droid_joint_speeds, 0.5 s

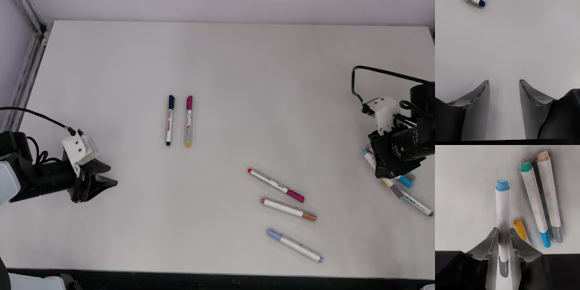R joints -4 93 58 -39 -10 -30, 305 -310 53, 27 17 -95, 48 -88 -2, 11. L joints 24 86 38 -31 62 77, 273 283 64, 44 -77 -45, -86 -51 2, 30. Camera -21 40 780, 46 1 -89, 3 -100 0

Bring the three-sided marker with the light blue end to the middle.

[0.01, 0.01, 0.01, 0.00, 0.00, 0.00, 1.00, 0.00, 0.00, 0.00, 0.00, 0.00, 0.00, 0.68]
